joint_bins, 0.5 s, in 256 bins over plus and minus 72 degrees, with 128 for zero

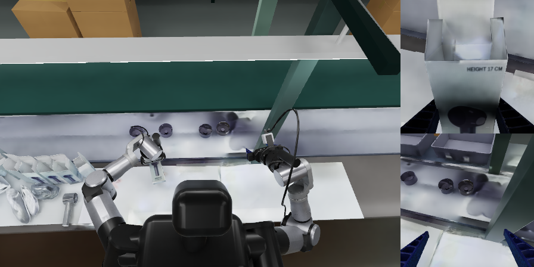R joints -18 -46 -27 -132 -59 90 -81, 439 -313 345, 78 23 -59, 26 -96 -2, 103. L joints -67 49 -59 -79 64 77 30, 487 208 116, 24 5 -97, 25 -97 1, 65. Camera -100 -6 1321, 54 -3 -84, -4 -100 2

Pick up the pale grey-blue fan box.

128 128 128 128 128 128 128 255 141 146 124 78 86 122 92 149
